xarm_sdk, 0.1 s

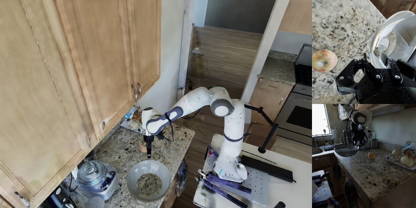R 499 223 139, -18 35 -92, -43 81 39, 49. Camera 114 932 1273, 33 -70 -64, -91 -42 0
arm.set_servo_cartesian([499.2, 222.5, 139.5, 157.1, 0.2, -151.9])
arm.set_gripper_position(478)

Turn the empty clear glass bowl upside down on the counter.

arm.set_servo_cartesian([499.1, 228.4, 123.5, 157.1, 0.2, -152.0])
arm.set_gripper_position(485)
